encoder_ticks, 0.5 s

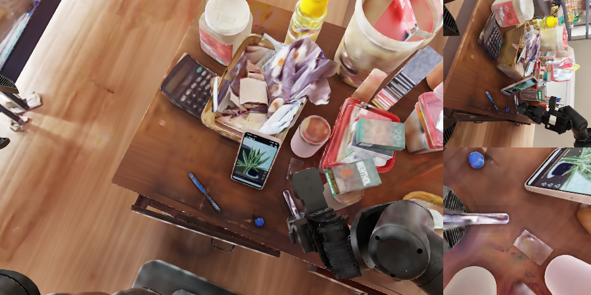R joints -83 -61 94 -128 -125 56 -49, 325 -150 23, 20 17 -96, 68 -74 0, 13. L joints 51 56 60 -104 51 4 -87, 291 418 205, 32 -88 -34, -94 -34 0, 94. Camera 195 -18 851, 26 10 -96, 36 -93 0
1099,1359,3115,593,621,2690,1491,13,2633,2682,2729,862,2631,2099,1063,94

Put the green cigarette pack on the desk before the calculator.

1106,1359,3117,598,634,2687,1498,26,2633,2682,2729,862,2631,2099,1063,94
